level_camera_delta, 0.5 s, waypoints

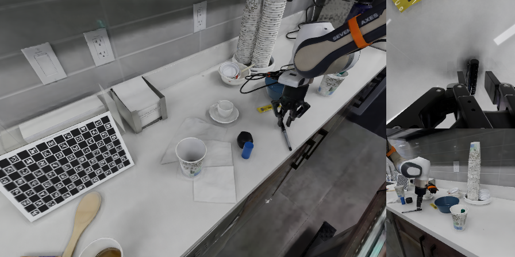R 356 559 542, -3 97 -25, 100 2 -5, 28. Camera 581, 0 74 67, 100 -1 0

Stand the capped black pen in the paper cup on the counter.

R500510500500500500499
